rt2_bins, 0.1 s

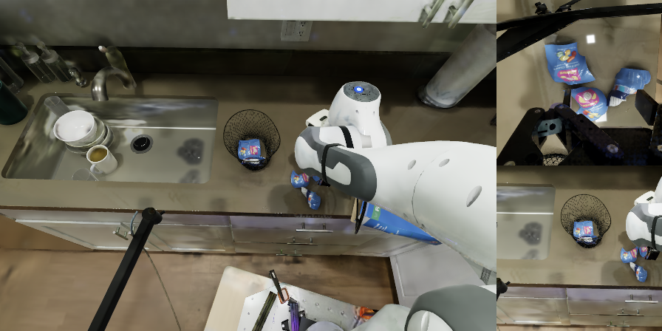R 455 125 86, -1 -3 -100, -99 -14 1, 76. Camera 41 236 813, 45 14 -88, 29 -96 0

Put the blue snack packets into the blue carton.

0 130 128 121 127 128 133 35
